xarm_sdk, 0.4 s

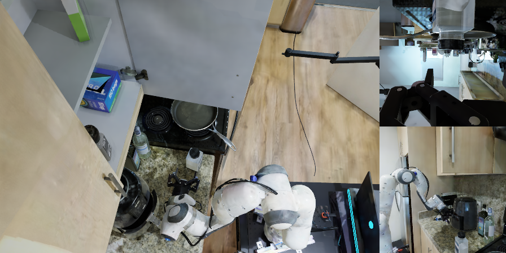R 479 -228 200, -18 -94 -28, 98 -19 -1, 87. Camera 448 263 1602, 1 -46 -89, -100 -3 0
arm.set_servo_cartesian([478.9, -228.3, 199.5, -177.1, 73.8, 81.9])
arm.set_gripper_position(848)

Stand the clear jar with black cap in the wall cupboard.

arm.set_servo_cartesian([463.0, -242.4, 174.8, -180.1, 75.3, 77.4])
arm.set_gripper_position(847)
